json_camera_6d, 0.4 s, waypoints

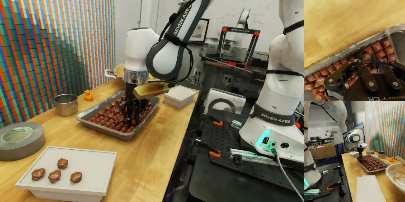R -76 79 675, -11 90 42, -75 21 -63, 24. Camera 417, 11 -89 -44
{"arm": {"position": [-0.076, 0.079, 0.675], "rotation": [0.652, 0.387, -0.652, -0.750, 0.206, -0.629], "gripper": 0.024}}

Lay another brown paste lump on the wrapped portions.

{"arm": {"position": [-0.083, 0.080, 0.678], "rotation": [0.659, 0.393, -0.642, -0.744, 0.217, -0.631], "gripper": 0.023}}
